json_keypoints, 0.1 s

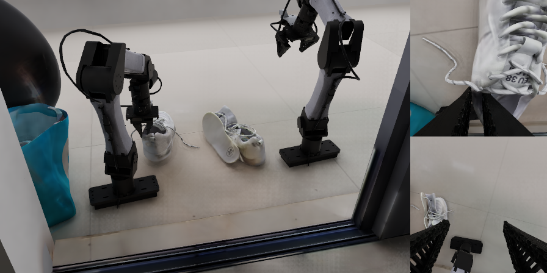R 247 -337 281, 37 6 -93, 16 -99 -1, 94. L 185 210 81, -3 1 -100, -20 -98 -1, 18. Camera -857 335 778, 79 -25 -57, -31 -95 0
{"right": {"points": [203.1, -344.7, 392.4, 238.5, -280.8, 281.4, 256.2, -393.5, 280.8]}, "left": {"points": [188.0, 209.0, 200.9, 180.8, 191.9, 80.8, 188.3, 228.7, 81.0]}}

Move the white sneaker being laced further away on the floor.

{"right": {"points": [186.9, -329.4, 382.5, 212.3, -261.2, 271.4, 249.8, -368.8, 272.4]}, "left": {"points": [223.3, 203.7, 204.7, 220.3, 199.0, 84.4, 224.6, 218.5, 85.2]}}
